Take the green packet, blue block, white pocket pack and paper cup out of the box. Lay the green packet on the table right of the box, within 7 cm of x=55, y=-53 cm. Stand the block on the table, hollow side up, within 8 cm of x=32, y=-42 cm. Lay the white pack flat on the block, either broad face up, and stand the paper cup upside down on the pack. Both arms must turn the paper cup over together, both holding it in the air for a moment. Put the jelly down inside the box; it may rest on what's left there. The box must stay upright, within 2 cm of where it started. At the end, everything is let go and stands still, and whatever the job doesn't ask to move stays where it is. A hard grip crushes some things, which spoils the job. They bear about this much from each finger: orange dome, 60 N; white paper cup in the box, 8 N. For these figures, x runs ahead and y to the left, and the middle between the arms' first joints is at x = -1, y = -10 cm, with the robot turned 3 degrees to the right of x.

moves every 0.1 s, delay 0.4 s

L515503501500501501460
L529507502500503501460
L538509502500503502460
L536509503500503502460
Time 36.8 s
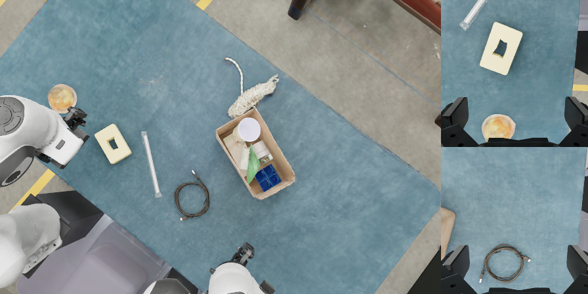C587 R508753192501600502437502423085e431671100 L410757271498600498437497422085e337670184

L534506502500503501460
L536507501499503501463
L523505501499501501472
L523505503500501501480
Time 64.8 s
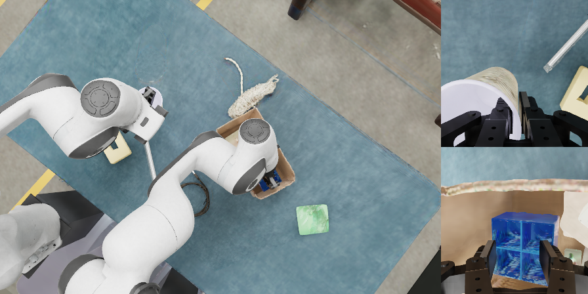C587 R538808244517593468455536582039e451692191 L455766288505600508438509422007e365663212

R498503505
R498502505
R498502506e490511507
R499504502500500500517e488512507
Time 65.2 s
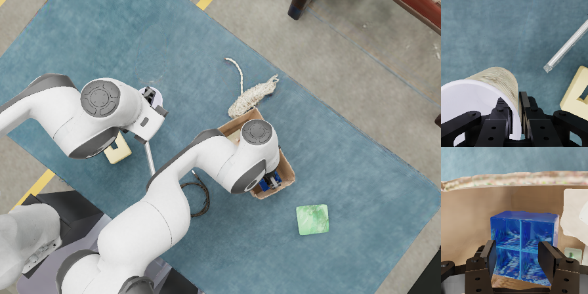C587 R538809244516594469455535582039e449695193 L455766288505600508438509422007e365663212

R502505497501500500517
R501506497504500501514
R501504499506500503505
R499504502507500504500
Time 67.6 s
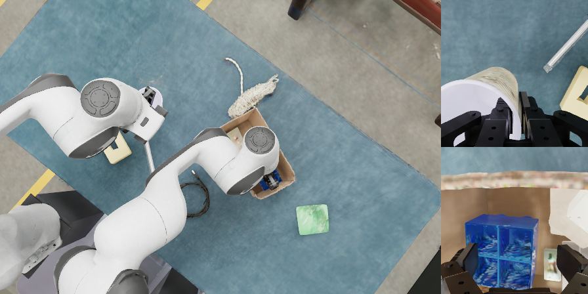C587 R536813248512597479454524585070e446697194 L455766288505600508438509422007e365663212

hold
R501489500
R500478500
R504476493494502498469
R507482487488503495469
R507498490490502495472
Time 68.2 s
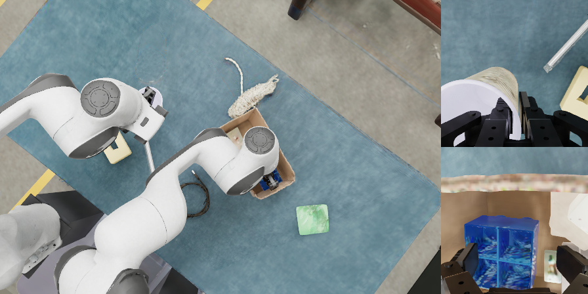C587 R536813248512597479454524585070e446697194 L455766288505600508438509422007e365663212

R502506498496501497481e488517510
R499505499500501500490e490511505
R500504499
R500506499
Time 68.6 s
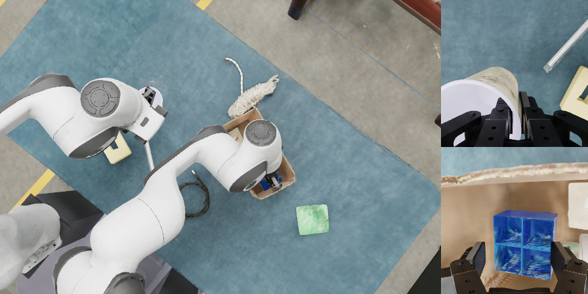C587 R539807244516593468457536583048e444698194 L455766288505600508438509422007e365663212

R500508498
R500506498
R499502500e493508503
R497498504e491508503
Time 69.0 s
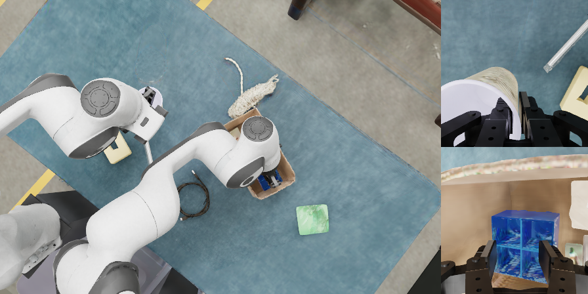C587 R538809245516593468458536583038e442702197 L455766288505600508438509422007e365663212

R496498506
R495500506
R496500505
R498501501501500501517
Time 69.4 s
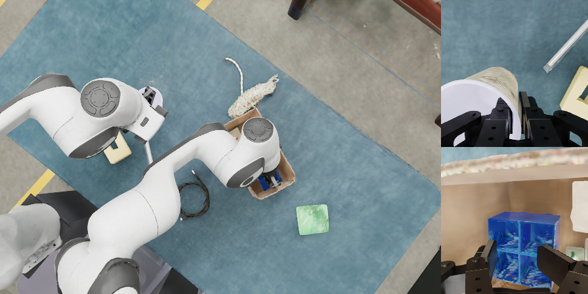C587 R539811245516593467458536583038e442704198 L455766288505600508438509422007e365663212

R500501498502500501517
R501502497504500503514e498499499
R499502500506500504505e499497498
R498501502508500504500
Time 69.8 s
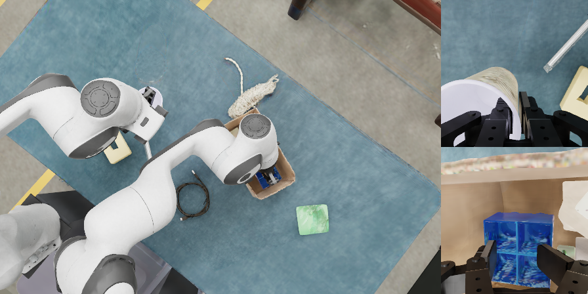C587 R537811247516593468458536583041e440705199 L455766288505600508438509422007e365663212

R497502502508500503500
R495501504508500504500
R494500506507500505500
R495500506506500504500
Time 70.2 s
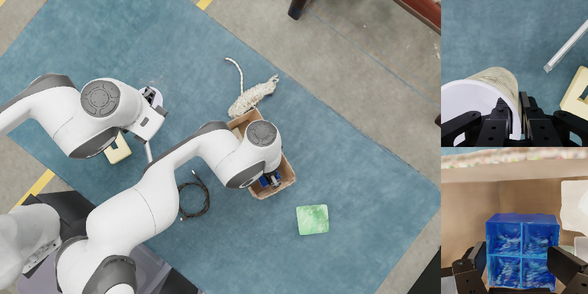C587 R538812246513596473457530585055e441705198 L455766288505600508438509422007e365663212

R496500504504500502500
R496503503501500500507
R496504504500500500507
R497504502499500499512
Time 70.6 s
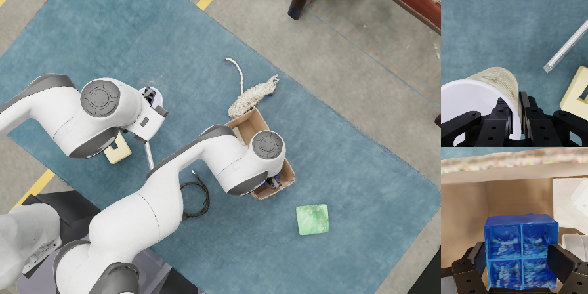C587 R537812248508598483456518588055e442701196 L455766288505600508438509422007e365663212

R500503500497500499507
R500505498495500497505
R501505496493500497500
R500503496495500498500
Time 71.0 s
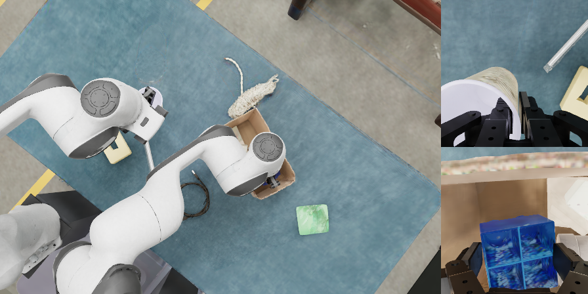C587 R536813249507599485456517588064e442701196 L455766288505600508438509422007e365663212

R500500498
R500498500
R499498500
R499498499
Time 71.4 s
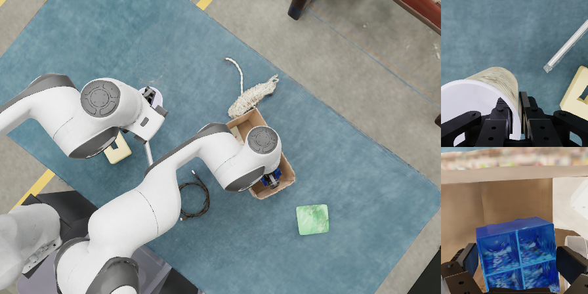C587 R536815248511597479456524587070e441704198 L455766288505600508438509422007e365663212

R499498499
hold
hold
hold
hold
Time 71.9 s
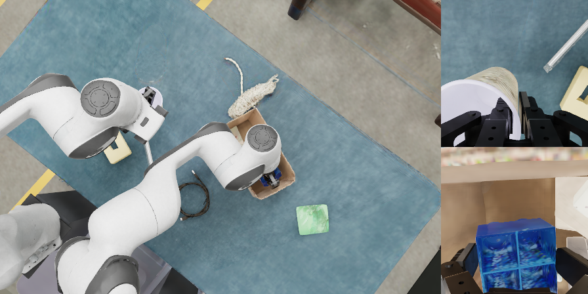C587 R537815248511597478456525586070e441705198 L455766288505600508438509422007e365663212

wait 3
R500500500500500500484
R500500500500500500484
R500501501501500500487
R499503502
R498503503
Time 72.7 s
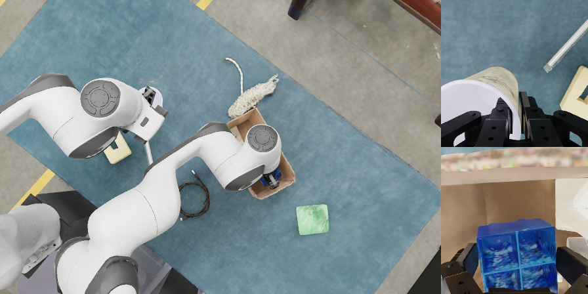C587 R537814248511597478456525586067e441704198 L455766288505600508438509422007e365663212

R498503504
R498503504
R498503503
R498503503
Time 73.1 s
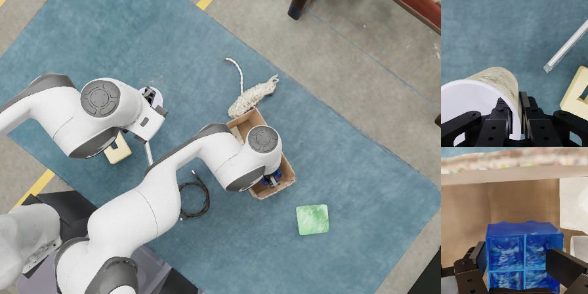C587 R537814247511597477457525587053e441704198 L455766288505600508438509422007e365663212

R498503504
R498503504
R498493504
R498484504
R498475503
R500473500
R500471501
R499467501
R498457503
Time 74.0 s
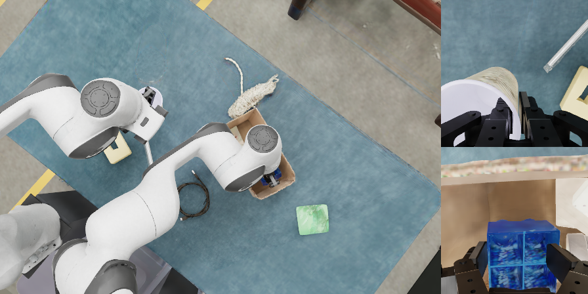C587 R536808248511597478456524587053e440702196 L455766288505600508438509422007e365663212

R498452503
R499450503
R498450503
R498458503
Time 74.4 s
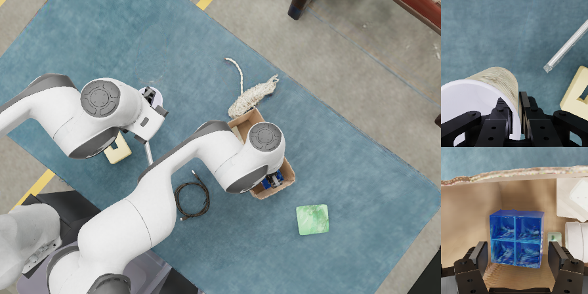C587 R536795248511597478456524587053e439696192 L455766288505600508438509422007e365663212

R498465503
R500483501
R500494501
hold
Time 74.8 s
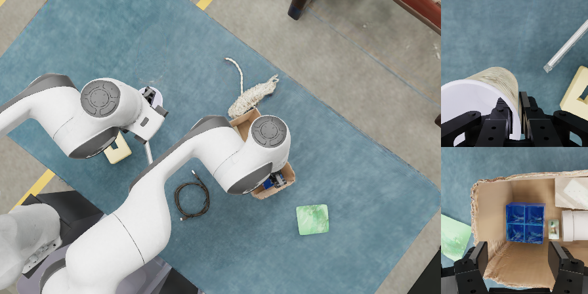C587 R536777249511597479456524587053e439690187 L455766288505600508438509422007e365663212

hold
R501499502
hold
hold
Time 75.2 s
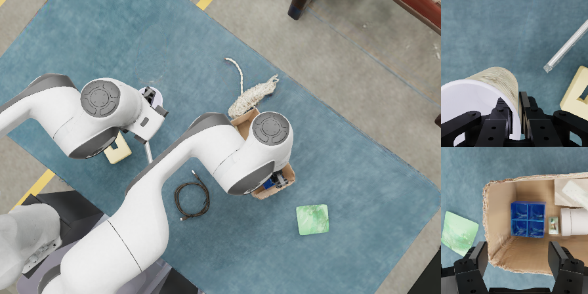C587 R536771249510597478456524587053e439688185 L455766288505600508438509422007e365663212

R502515499497500499485
R503530498495500498485
R503528499496500498488
R503526500498500498500
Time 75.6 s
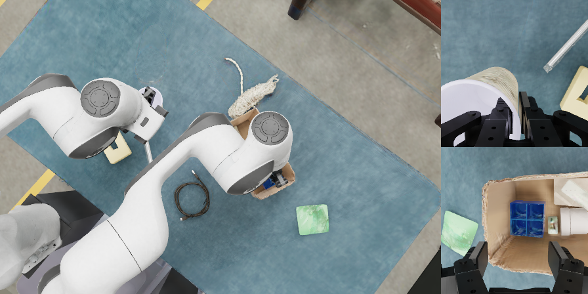C587 R536771250511597478456524587053e439689186 L455766288505600508438509422007e365663212

R502524499497500498500
R504536496495500497500
R503527499497500498500
R501522499500500500500
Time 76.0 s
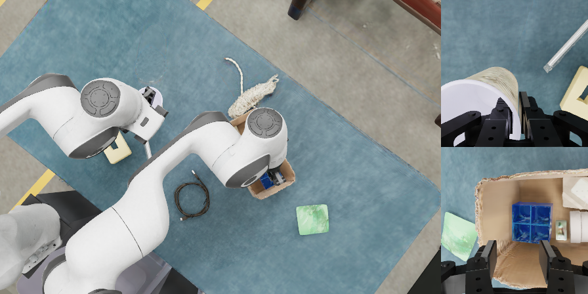C587 R537780249513595473457530585038e438694191 L455766288505600508438509422007e365663212

R502522497500500501500e499512507
R503525495e498515509
R503530497
R502527498
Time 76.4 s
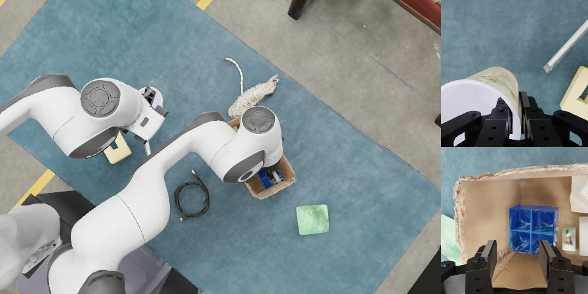C587 R538792248516593468458536583038e438700195 L455766288505600508438509422007e365663212

R503522496
R503516498
R499507502
R498505502
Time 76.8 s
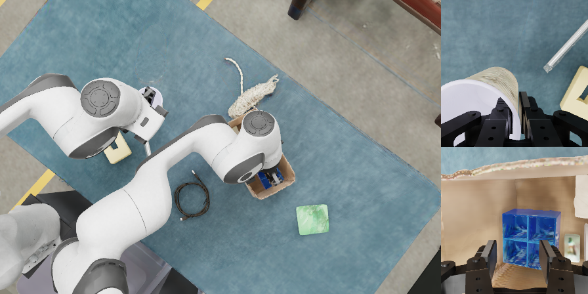C587 R538802246516593467458537583038e437705198 L455766288505600508438509422007e365663212

R500507501
R500508501
R500507501
R500506500
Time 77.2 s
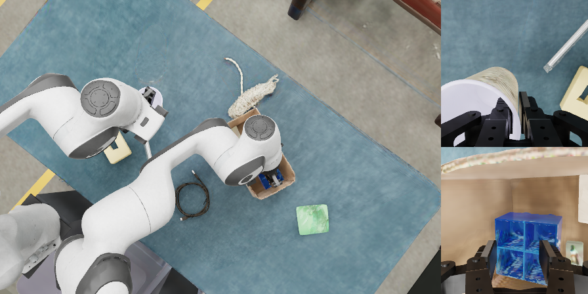C587 R539808245516593467458536583038e438707199 L455766288505600508438509422007e365663212

R499502503e496507502
R497500506e496507502
R496501507
R496502506
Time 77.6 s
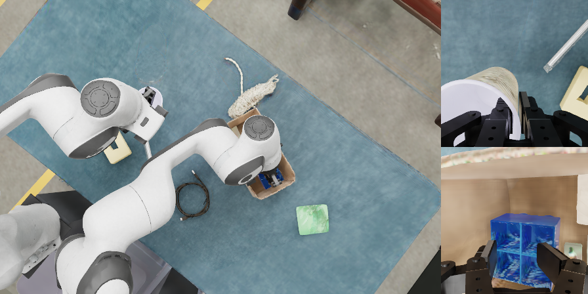C587 R539810245516593467458536583038e438708200 L455766288505600508438509422007e365663212

R499503501501501501517
R500503498502501501517
R500504498504500502514
R499504500507499503506
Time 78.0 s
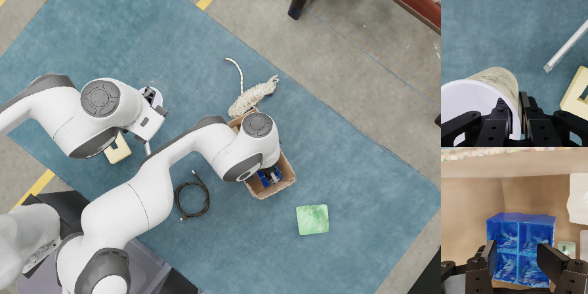C587 R538810247516593467458536583038e437710200 L455766288505600508438509422007e365663212

R498503502508500504500
R498503500508500505500
R497502503507500505500
R496501505508500504500
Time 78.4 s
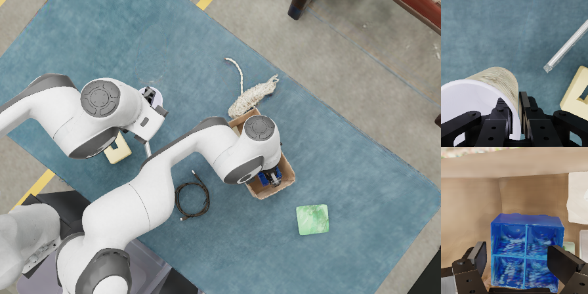C587 R538811247514595472458531585055e438709200 L455766288505600508438509422007e365663212

R496500505506499503500
R497501503504499502500
R498503502502500502506
R498503504502500501506
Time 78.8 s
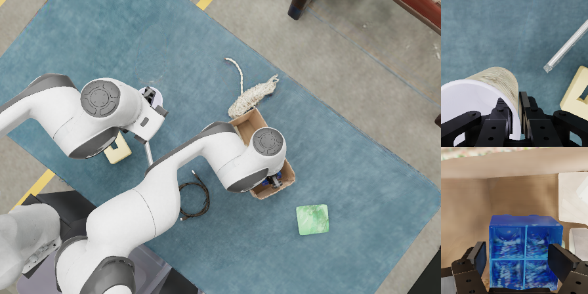C587 R538811249508598483457519588056e440705198 L455766288505600508438509422007e365663212

R499503502500500500510
R500502499498500499506
R501504496494500497500
R502505496492500496500
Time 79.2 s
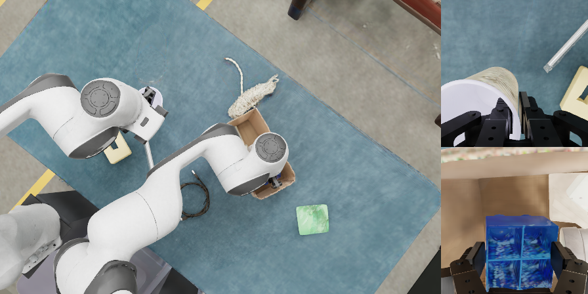C587 R537812250506599486456515589062e441703197 L455766288505600508438509422007e365663212

R501503498494500497500
R499503498
R500501498
hold
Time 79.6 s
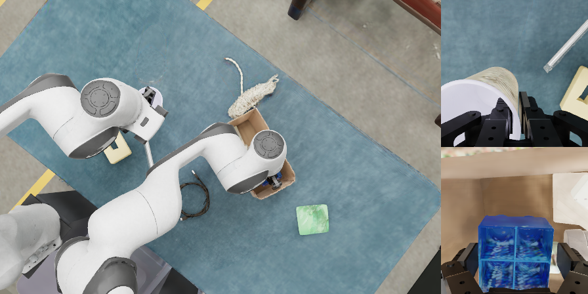C587 R538813249510597480456523587068e440705198 L455766288505600508438509422007e365663212

hold
hold
hold
hold
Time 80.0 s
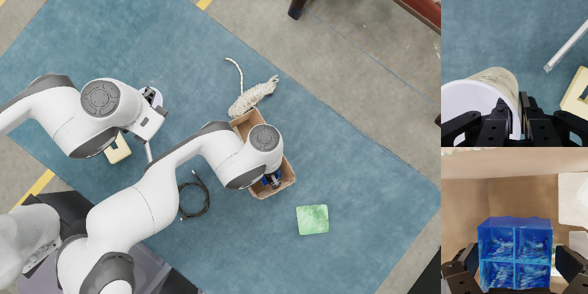C587 R538813248511597478457525587068e439707199 L455766288505600508438509422007e365663212

R499501500502500501495
R499501501503500502495
R500500501504500502500
R501500501504500502500
R500500501503500501500
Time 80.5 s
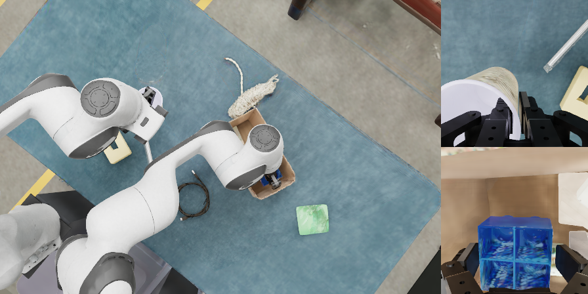C587 R538813248511597478457524587067e440707199 L455766288505600508438509422007e365663212

hold
hold
hold
hold
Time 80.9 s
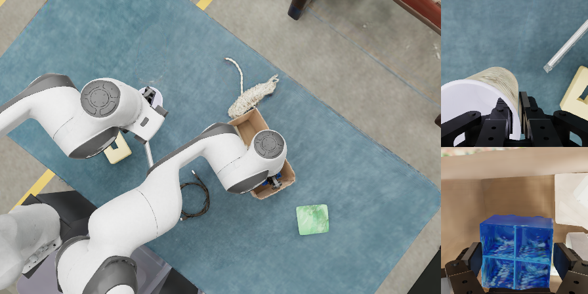C587 R538813248508598483456519588063e441705198 L455766288505600508438509422007e365663212

hold
hold
R499499501499501499500
R499497502497501498500
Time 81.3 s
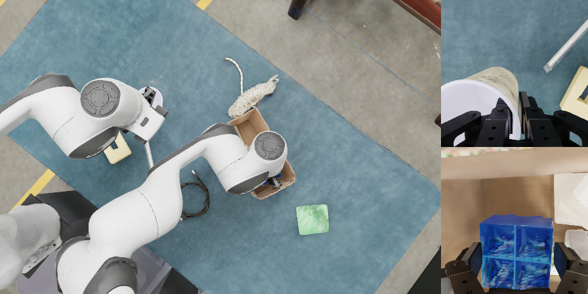C587 R538813248508598483456518588063e441705198 L455766288505600508438509422007e365663212

R498499504497501498500
R498500505497501499500
R500501503498500500506
R500500501499500500506
R501501499498500498505
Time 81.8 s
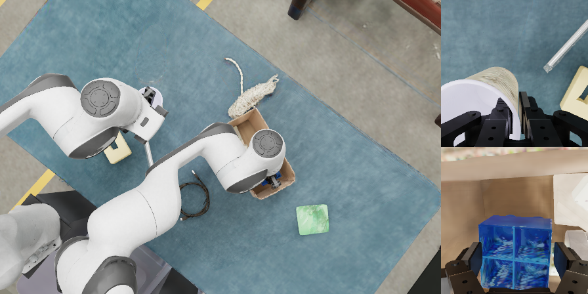C587 R537813249509598481457521588063e440705198 L455766288505600508438509422007e365663212

R502501496496500497500
R503502495495500497500
R503501496497501498500
R502502498
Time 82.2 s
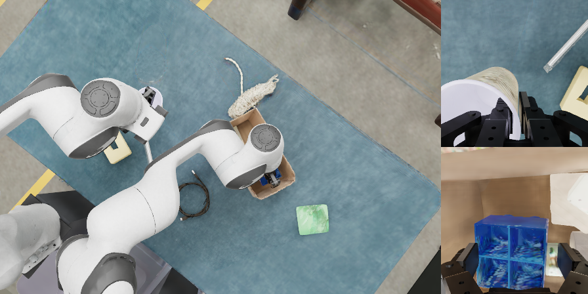C587 R537814249510597479457523587069e440707199 L455766288505600508438509422007e365663212

R502503499
R501504501
R501505501501500501500
R501505501
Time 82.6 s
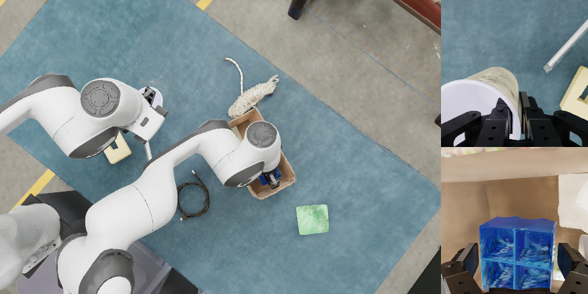C587 R538815247512596474459529586069e439709200 L455766288505600508438509422007e365663212

R501505501
R500504501
R500504500
R500504500
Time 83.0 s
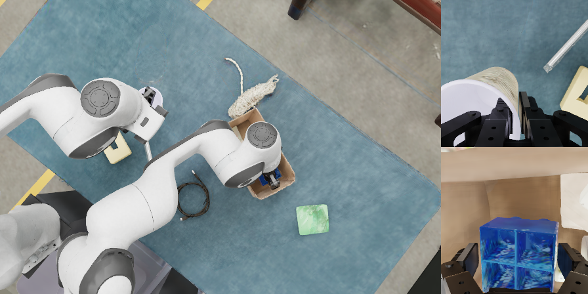C587 R538815247512596475458528587069e439709200 L455766288505600508438509422007e365663212

R500504500
R500504500
R500504501
R500504500500500500485
R500504500500500500485
R500503500500500500488
R500503501500500500490
R500503501500500500490
